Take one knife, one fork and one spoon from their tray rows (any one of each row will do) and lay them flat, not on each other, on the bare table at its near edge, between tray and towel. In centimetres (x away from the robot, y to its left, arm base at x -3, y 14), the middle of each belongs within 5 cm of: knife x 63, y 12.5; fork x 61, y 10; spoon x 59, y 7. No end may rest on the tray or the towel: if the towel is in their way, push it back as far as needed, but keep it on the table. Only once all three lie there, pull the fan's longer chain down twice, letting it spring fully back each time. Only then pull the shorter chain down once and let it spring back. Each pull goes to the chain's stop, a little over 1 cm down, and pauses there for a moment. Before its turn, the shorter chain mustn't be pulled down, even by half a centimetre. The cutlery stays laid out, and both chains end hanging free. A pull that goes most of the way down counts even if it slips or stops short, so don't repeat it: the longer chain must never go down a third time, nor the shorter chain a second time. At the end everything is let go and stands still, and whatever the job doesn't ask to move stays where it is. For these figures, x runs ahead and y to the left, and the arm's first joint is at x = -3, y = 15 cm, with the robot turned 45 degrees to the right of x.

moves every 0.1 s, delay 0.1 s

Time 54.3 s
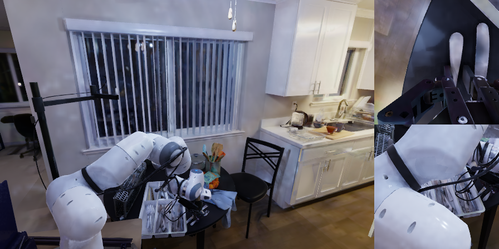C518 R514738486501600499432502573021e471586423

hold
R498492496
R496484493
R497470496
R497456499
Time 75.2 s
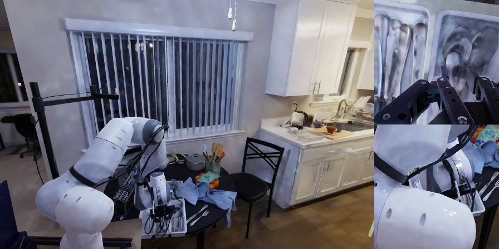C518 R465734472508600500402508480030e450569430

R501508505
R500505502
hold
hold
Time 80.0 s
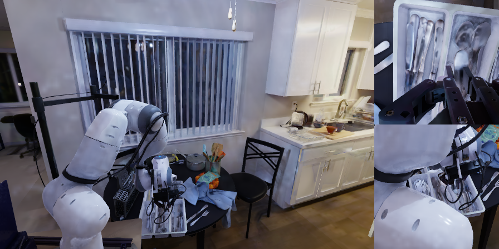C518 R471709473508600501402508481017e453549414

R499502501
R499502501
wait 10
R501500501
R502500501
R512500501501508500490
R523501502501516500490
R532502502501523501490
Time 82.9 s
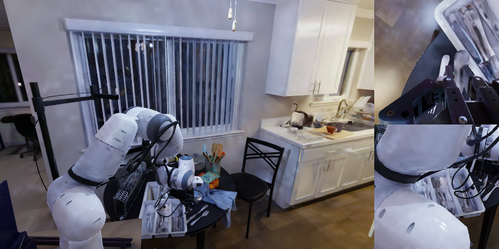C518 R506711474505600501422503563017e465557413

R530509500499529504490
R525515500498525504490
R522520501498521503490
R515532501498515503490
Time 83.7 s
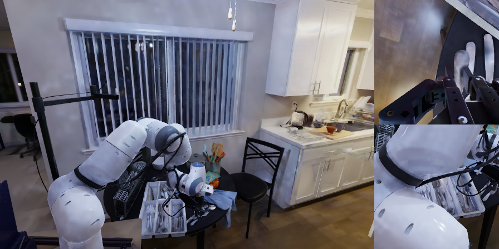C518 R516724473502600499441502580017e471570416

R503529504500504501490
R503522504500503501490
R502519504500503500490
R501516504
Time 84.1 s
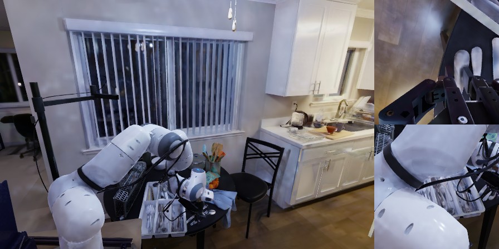C518 R516731473501600499441502581017e473575417

R501514504
R500512504
R501511504
R501510503
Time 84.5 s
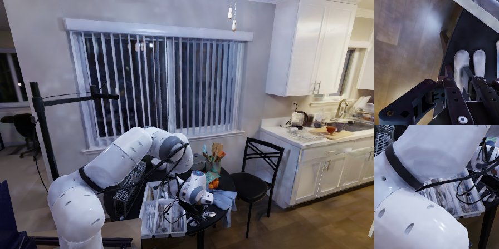C518 R516734474501600499441502581017e473578418

R501510503
R502510503
R502508503
R502505503
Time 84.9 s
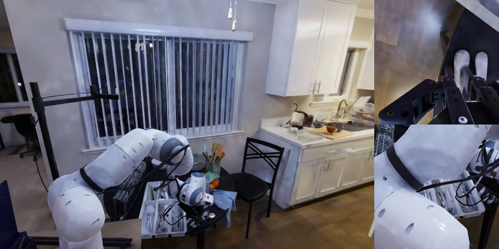C518 R516737473501600499441502581017e474580419

R501503503500503500514
R501501503500503500510
R501501503500503500510
R501501502
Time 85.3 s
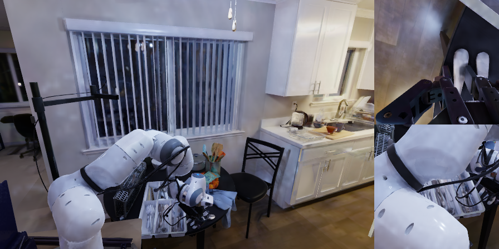C518 R516737474501600499442501581027e474581419

R500501502
hold
hold
hold
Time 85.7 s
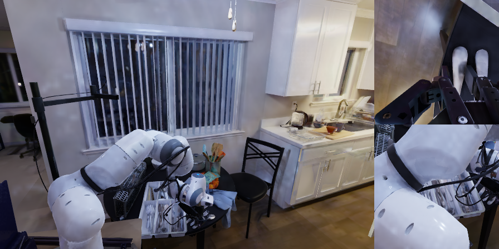C518 R516738475501600499443501582027e474581419

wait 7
R498492496
R496483493
R498469495
R499454498
R498436497
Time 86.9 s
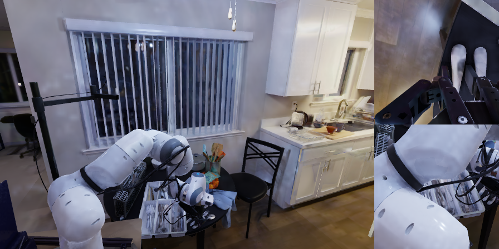C518 R517734475502600499443502582027e473578418

R496424496
R496415495501501498500
R498410494503502494500
R501410492505504490500
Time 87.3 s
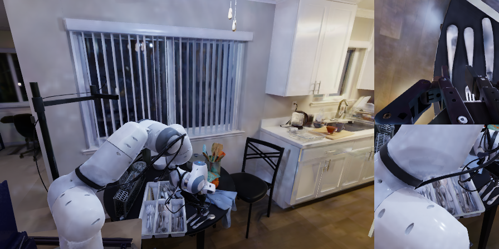C518 R521714479505600501444502583027e468565415

R503411490505505487500
R505413490506505485506
R506414492507505484506
R507416492507504483506
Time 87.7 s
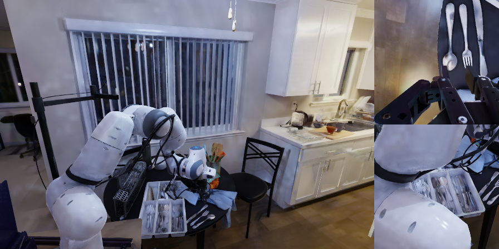C518 R526690480518598506450504587033e459550410

R508417492508504483500
R508417493508504483500
R508418494508505483500
R507419494508505484505
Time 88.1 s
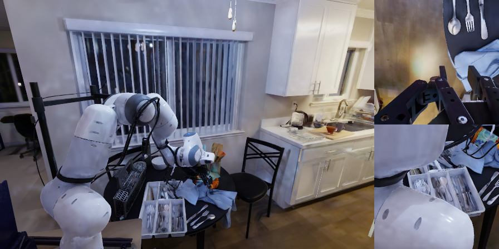C518 R532665481536593510456507590034e448538404

R506420495509504484505
R505422494509504484506
R504423493509504485500
R501423491508504486500
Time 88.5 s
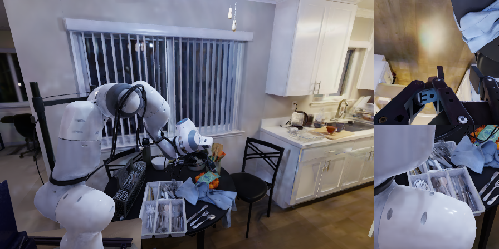C518 R538640483553584515463506593041e440531396

R498424490507503486500
R496423487506504486500
R495422486506504486500
R494422485506504487506
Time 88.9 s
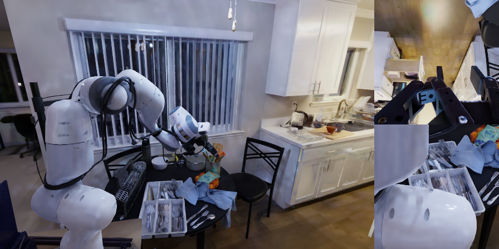C518 R541617482565573518469504595041e435525385

R494422485506503487506
R493422485506503486506
R491422486505503486500
R490422486505502483500
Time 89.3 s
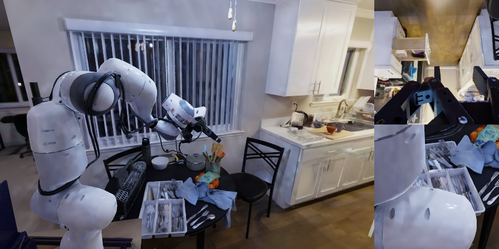C518 R541593479575563519474501597048e430522373

R490423486505502479500
R489424484505501476500
R489425483504501474500
R487426481504500473500
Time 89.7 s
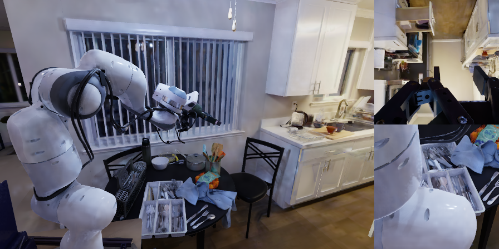C518 R540565475589540520479500598048e425521362

R485427480504500473500
R482429479504499473500
R480430478503499473500
R479431478503499474500
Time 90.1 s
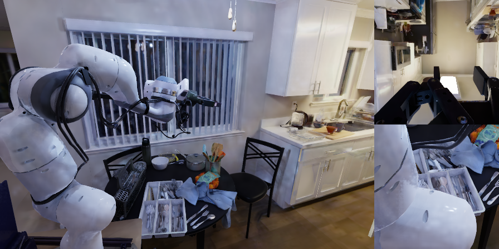C518 R538543471597517520480499598048e421521355

R478431478502500474500
R477432478502500474500
R476433478501500475500
R475434479501499475500
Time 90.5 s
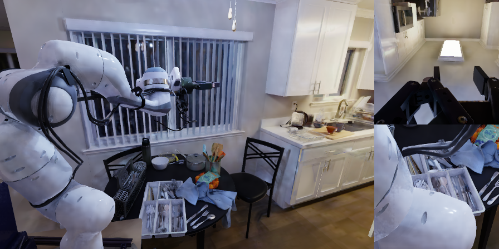C518 R534519465598491517482498598048e416522348

R475435479501499475500
R474435479501500475500
R474435480501500476500
R475438483500500477500
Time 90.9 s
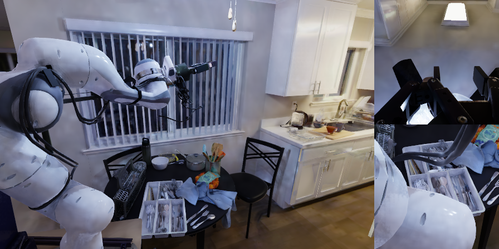C518 R529497457593467514484496599048e412523344

R476440485500500478500
R483461493498499484500
R489481500497499490500
R493497506496499495500
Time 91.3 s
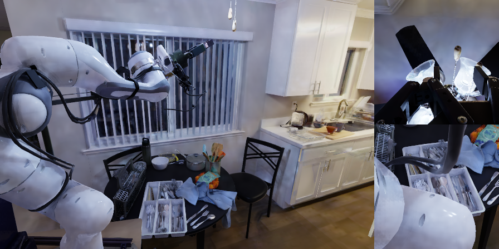C518 R525481451587452511484495599048e410524341

R495504509495499496500
R495505510495498497500
R496506510495498497500
R497507509496498498500
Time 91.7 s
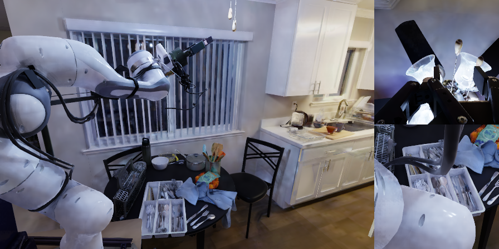C518 R524480452586450512484497599048e409524341

R499508507496499499500
R499507505
R500504502
hold
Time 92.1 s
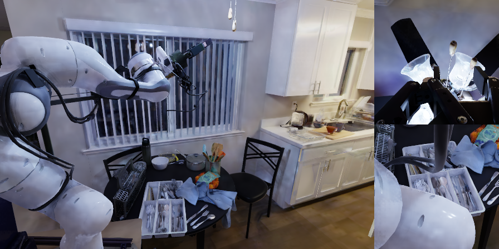C518 R523482454585449514484500599048e409524342

hold
R499499499
R499498499
R499498499
R499498499
R499498499
hold
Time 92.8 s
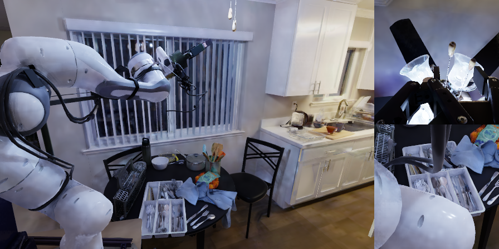C518 R523482454585449514483500599048e408524342

hold
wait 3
R514492505
R527483510
R544472517
